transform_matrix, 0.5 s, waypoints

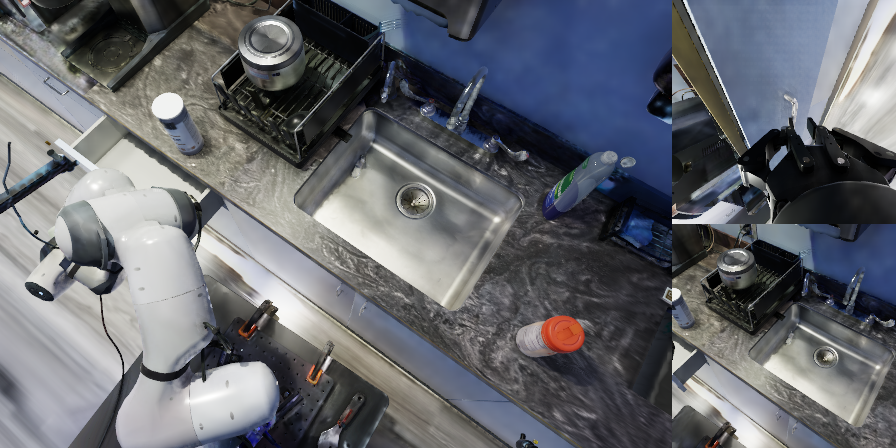R 213 633 79, 75 33 -57, -61 1 -79, 30. Camera 146 -168 1240, 30 19 -93, 52 -85 0
matrix: 0.254 -0.609 0.752 0.213 -0.944 0.014 0.330 0.633 -0.212 -0.793 -0.571 0.079; gripper: 0.030

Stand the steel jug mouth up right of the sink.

matrix: 0.205 -0.676 0.708 0.191 -0.956 0.019 0.294 0.506 -0.212 -0.737 -0.642 0.152; gripper: 0.053
